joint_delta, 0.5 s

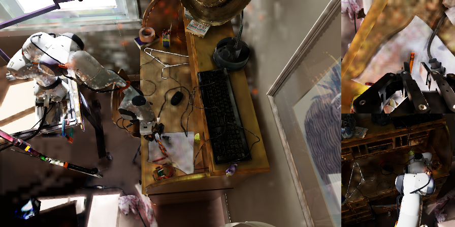R joints -39 47 -3 -97 -11 161 35, 543 -507 43, 12 -29 -95, 92 39 0, 21. Camera 497 -978 1320, 12 43 -90, 96 -28 -1

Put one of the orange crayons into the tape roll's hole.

R516535480508497540524501
